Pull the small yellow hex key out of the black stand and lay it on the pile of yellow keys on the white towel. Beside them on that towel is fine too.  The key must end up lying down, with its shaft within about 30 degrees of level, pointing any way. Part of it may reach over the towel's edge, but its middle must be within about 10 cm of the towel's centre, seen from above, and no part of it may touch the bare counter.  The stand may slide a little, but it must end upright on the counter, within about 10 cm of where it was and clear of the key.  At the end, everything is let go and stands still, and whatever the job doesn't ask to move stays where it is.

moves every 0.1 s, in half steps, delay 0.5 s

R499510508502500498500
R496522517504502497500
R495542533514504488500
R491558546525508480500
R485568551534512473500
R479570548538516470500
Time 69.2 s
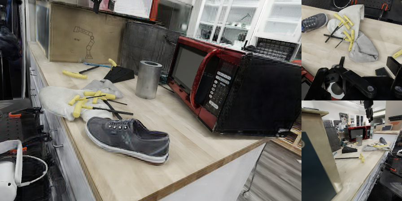C522 R452497436500595468425521562088e375429367

R474568542542516467500
R473568538544516467500
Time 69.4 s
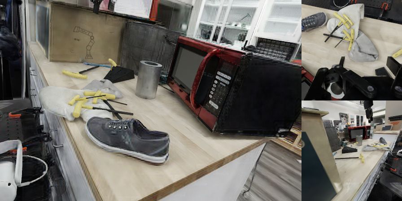C522 R452498436500595468424521562088e375429367

R475568538543516465500
R477568536543516465500
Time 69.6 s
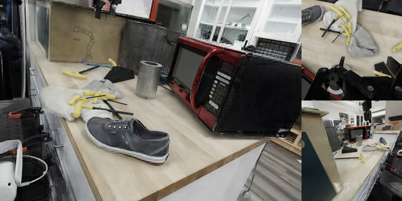C522 R453503442505597474427521565088e374429366

R481568535543516465500
R487568534543516465500
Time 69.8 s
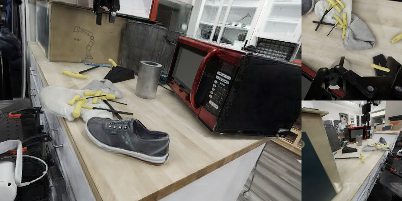C522 R453509447512598483430520569088e371429364

R493568531541516464500
R497568531541516464500
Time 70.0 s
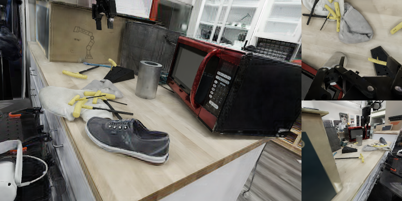C522 R452515452519598493434518573088e367429361

R501568532539516466500
R503566532538514470500
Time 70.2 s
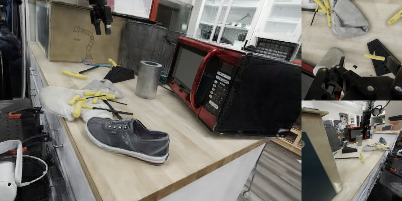C522 R451520456527596504438514577088e364429359

R504552526529512479500
R507546521524510484500
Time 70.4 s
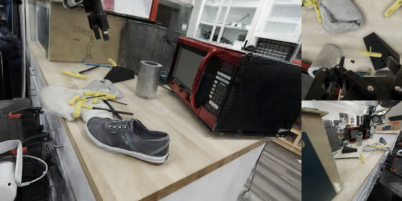C522 R450526461536593513442511581088e362429359

R513536520522510485500
R516528514518508483500
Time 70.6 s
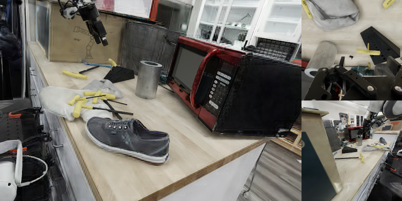C522 R449531464545587521446507584088e360430362

R517520508513508482500
R516514500507508481500
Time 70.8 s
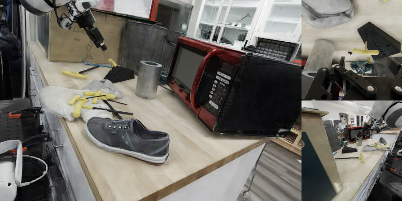C522 R449536466553580528449504586088e358430368

R518512497504508483500
R518508497504506485500
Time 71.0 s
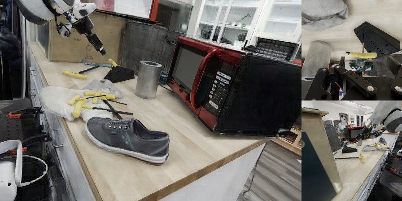C522 R449539468555578531450500587088e356431373

R518508499504506487500
R518508501504506489500
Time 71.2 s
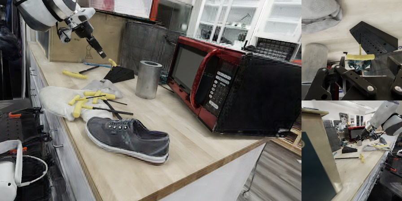C522 R449543471556574536452494587088e352435383

R518508501503506491500
R516504500503504491500
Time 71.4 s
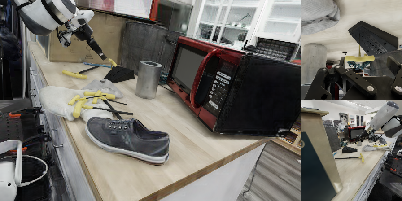C522 R449544472558573537452494587088e349437388

R514498500503502493500
R512496500503502493500
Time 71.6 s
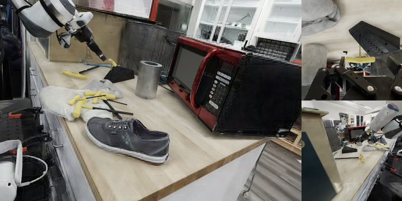C522 R450546472560571537453494588088e345441393

R510496500
R510496500
